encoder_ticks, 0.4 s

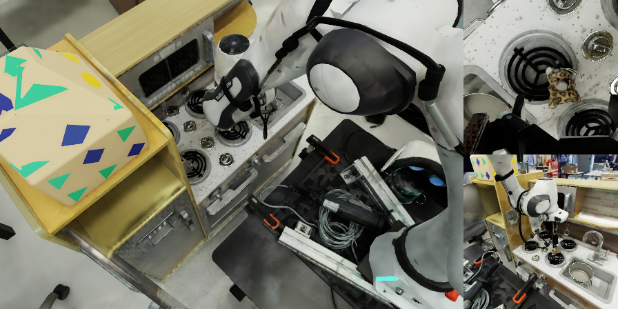R joints 8 45 -8 -113 11 164 29, 619 -11 121, 10 -2 -99, 60 80 5, 84. Camera 191 364 976, 33 -30 -89, -68 -74 0
2135,2562,1962,765,2177,3913,2376,84

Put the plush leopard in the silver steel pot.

2101,2607,1985,826,2172,3902,2334,84
